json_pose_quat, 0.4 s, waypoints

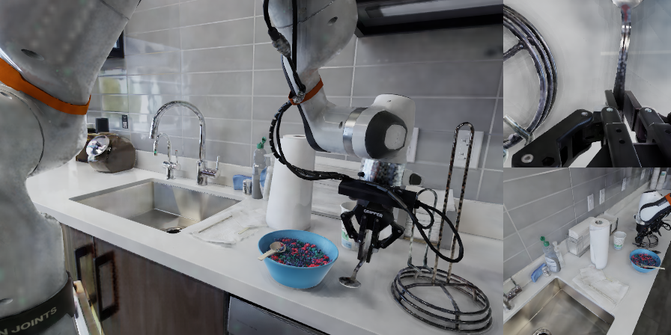R 596 -145 49, -9 2 -100, -30 95 5, 15. Camera 20 -437 370, 62 76 -21, 78 -63 3
{"arm": {"position": [0.596, -0.145, 0.049], "rotation": [0.044, 0.152, -0.987, -0.016], "gripper": 0.015}}

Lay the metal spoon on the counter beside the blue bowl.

{"arm": {"position": [0.601, -0.148, 0.028], "rotation": [0.045, 0.147, -0.988, 0.003], "gripper": 0.000}}
